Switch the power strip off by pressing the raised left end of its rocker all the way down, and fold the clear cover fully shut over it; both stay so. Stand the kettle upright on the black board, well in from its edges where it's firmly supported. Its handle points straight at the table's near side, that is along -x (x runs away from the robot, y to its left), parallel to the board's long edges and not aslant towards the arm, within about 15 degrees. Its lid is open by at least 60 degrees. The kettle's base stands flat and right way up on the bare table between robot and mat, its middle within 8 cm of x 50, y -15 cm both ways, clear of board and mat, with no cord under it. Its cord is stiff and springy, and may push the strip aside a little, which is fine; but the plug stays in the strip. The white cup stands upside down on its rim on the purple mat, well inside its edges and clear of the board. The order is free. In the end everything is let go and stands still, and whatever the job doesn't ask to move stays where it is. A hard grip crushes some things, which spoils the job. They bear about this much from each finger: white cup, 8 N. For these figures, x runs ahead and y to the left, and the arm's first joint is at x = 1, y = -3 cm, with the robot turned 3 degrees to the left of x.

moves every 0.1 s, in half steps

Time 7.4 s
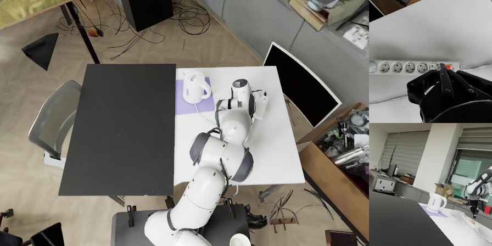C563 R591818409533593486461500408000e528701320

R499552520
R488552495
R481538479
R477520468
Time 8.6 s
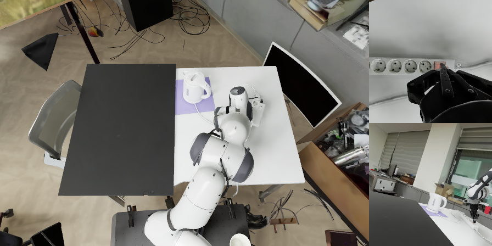C563 R586824402531594485461498408000e528698319

R478394474
R478414474
R478444471
R477474468
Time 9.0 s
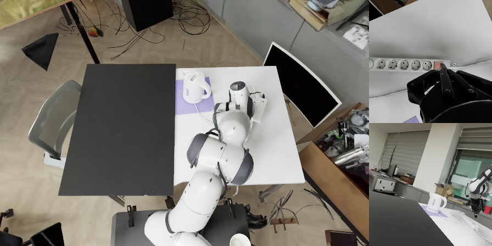C563 R586813402533594487461501408000e525692315

R480492470
R482498472
R484496476
R486492480
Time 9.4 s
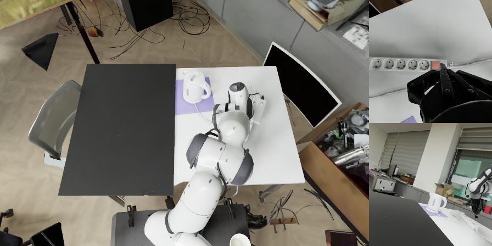C563 R584814400532594486461500408000e525690315

R490490487
R494490492
R498496496
hold
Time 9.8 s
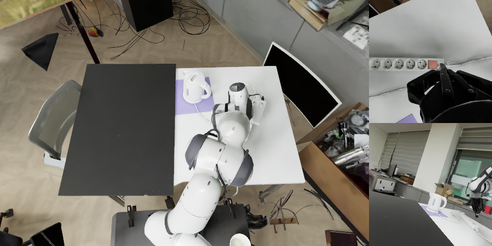C563 R583812398531594486460500409000e524688313

R503504503
R505504504
R503504505
R503504505
R503504505
R503504505
R503504505
R502504507
R502504507
R502504507
R502504507
R502502507
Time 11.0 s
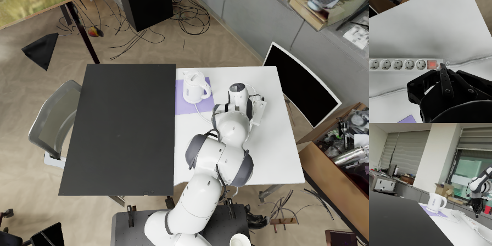C563 R583812398531594486459499409000e524688313

R502502507
R502500507
R502500504
hold
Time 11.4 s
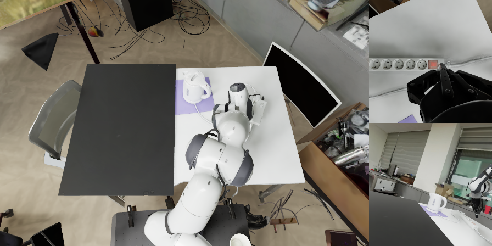C563 R583812399531594486459500409000e524689314

hold
hold
hold
R473476529507504511540
R445452559513508522540
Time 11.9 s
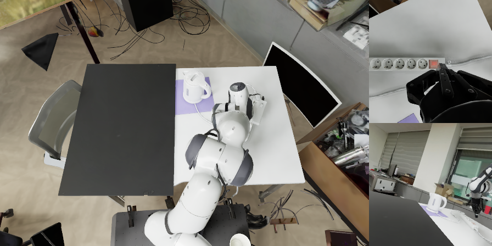C563 R582812401529595488458501409008e524689314

R422428583518512531540
R410414591519512537540
R409408586519514540540
R410408581519514540531
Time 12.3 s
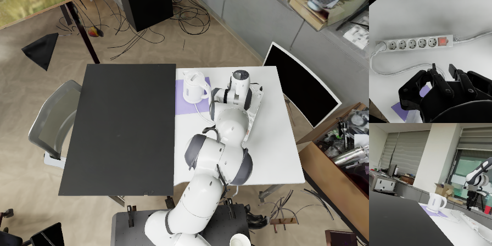C563 R569801417512599499451505413045e524689314

R412410580518514541522
R410412579518512541512
R417424574516510537500
R425440567514508533500
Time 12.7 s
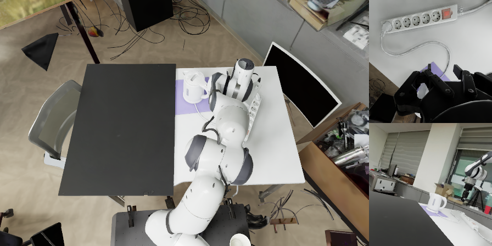C563 R556788430495599511443506418062e524689314

R433456561511508530500
R434470562510508529500
R435478565510508529500
R436482564508508528500
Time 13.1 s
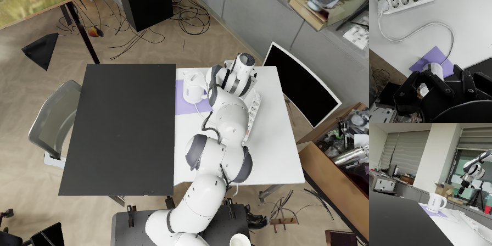C563 R546783440483597519440505420062e525692316

R453486547505506522500
R459490539503506518500
R463492534503504515500
R463492532501504514500
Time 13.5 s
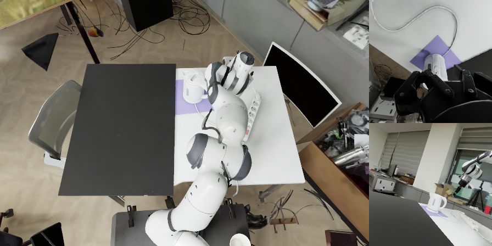C563 R541783447476594523437504422062e525696318

R466492528501504514500
R469492524501504511500
R473492519499502510500
R479492516501502508500
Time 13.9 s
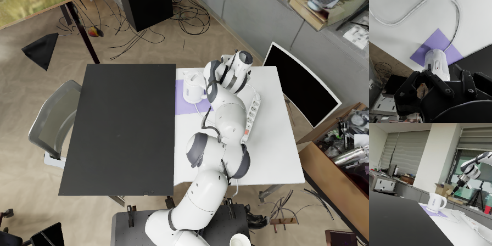C563 R537783451473593525436503423062e525698320

R479492516501502508500
R480492514501502508500
R480492514501502508500
R484492510499502507500
